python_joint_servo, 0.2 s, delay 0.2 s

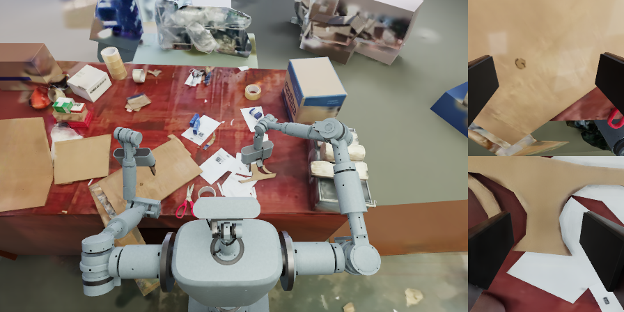R joints 22 93 -41 -61 127 64 -150, 540 -143 49, 0 0 -100, -32 95 0, 59. L joints -134 -90 100 -114 -13 149 -19, 471 406 124, 4 -2 -100, -1 -100 2, 88. Camera -180 -7 1188, 57 -2 -82, -2 -100 1
right.servo_j([0.376, 1.621, -0.722, -1.072, 2.223, 1.122, -2.610])
right.gripper.move(0.059)
left.servo_j([-2.336, -1.579, 1.741, -1.993, -0.234, 2.595, -0.339])
left.gripper.move(0.088)

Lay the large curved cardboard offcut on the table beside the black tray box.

right.servo_j([0.348, 1.620, -0.733, -1.073, 2.207, 1.097, -2.606])
right.gripper.move(0.054)
